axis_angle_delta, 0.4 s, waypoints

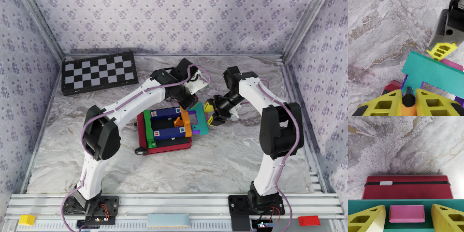R 324 -141 98, -10 55 -83, -99 -16 1, 45. L 364 -70 158, 29 -41 -87, -83 -56 -1, 11. Camera -170 -2 953, 50 0 -86, 0 -100 0

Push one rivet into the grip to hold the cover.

right position: 0.0 0.0 -0.1; rotation: -0.91 -0.37 -0.17 0.5; gripper: 4.5
left position: -0.2 0.1 0.3; rotation: 0.13 0.98 -0.14 1.5; gripper: 0.0
